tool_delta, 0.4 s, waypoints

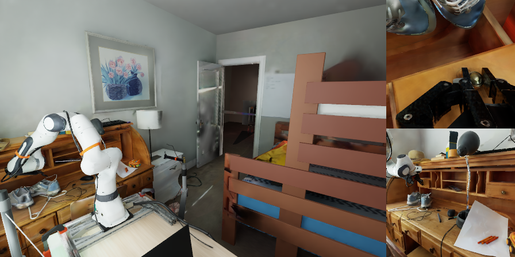R -1267 605 1210, -69 71 16, -54 -34 -77, 23. Camera 971, 0 21 98, 100 0 0

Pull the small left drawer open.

R570500439501502500477
